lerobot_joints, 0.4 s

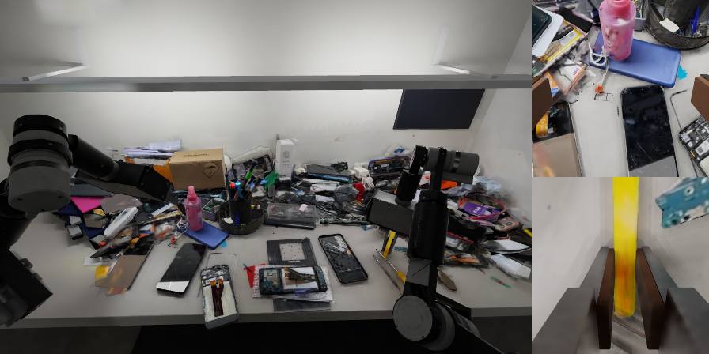R joints 156 -108 -61 -73 -44 126 9, 652 -355 14, 1 -1 -100, -58 -81 0, 10. L joints -151 -82 141 -122 -34 119 -57, 629 251 206, 59 -17 -79, -28 -96 0, 74. Torso joints 474. Base. Camera 127 1 557, 86 -1 -50, -1 -100 0
{"right_j1.pos": 156.3, "right_j2.pos": -107.7, "right_j3.pos": -61.1, "right_j4.pos": -73.1, "right_j5.pos": -43.8, "right_j6.pos": 126.0, "right_j7.pos": 9.5, "right_grip.pos": 14, "left_j1.pos": -150.7, "left_j2.pos": -82.1, "left_j3.pos": 141.3, "left_j4.pos": -122.2, "left_j5.pos": -34.0, "left_j6.pos": 118.7, "left_j7.pos": -56.5, "left_grip.pos": 100, "t1.pos": 474.1, "forward.pos": 0.0, "left.pos": 0.0, "turn_left.pos": 0.0}

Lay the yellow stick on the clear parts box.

{"right_j1.pos": 155.4, "right_j2.pos": -104.5, "right_j3.pos": -66.7, "right_j4.pos": -74.5, "right_j5.pos": -37.9, "right_j6.pos": 128.5, "right_j7.pos": 8.8, "right_grip.pos": 0, "left_j1.pos": -150.7, "left_j2.pos": -82.1, "left_j3.pos": 141.3, "left_j4.pos": -122.2, "left_j5.pos": -34.0, "left_j6.pos": 118.7, "left_j7.pos": -56.5, "left_grip.pos": 100, "t1.pos": 474.1, "forward.pos": 0.0, "left.pos": 0.1, "turn_left.pos": 0.0}
